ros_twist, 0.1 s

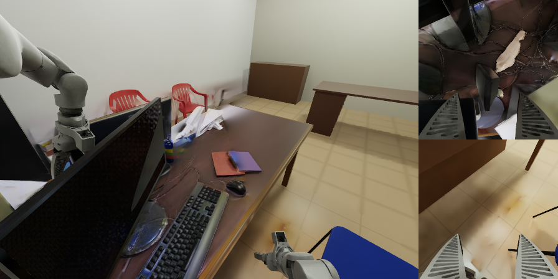R 448 -245 -174, 52 -3 -85, -1 -100 3, 119. L 533 528 241, -8 26 -96, -84 50 21, 119. Base. Camera 46 27 670, 86 0 -50, 0 -100 0

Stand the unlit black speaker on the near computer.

right_twist: {linear: {x: 0.000, y: 0.000, z: 0.000}, angular: {x: 0.00, y: 0.00, z: 0.00}}
right_gripper: {position: 0.119}
left_twist: {linear: {x: -0.005, y: -0.003, z: -0.026}, angular: {x: -0.02, y: 0.01, z: 0.01}}
left_gripper: {position: 0.113}
cmd_vel: {linear: {x: 0.000, y: 0.000}, angular: {z: 0.00}}
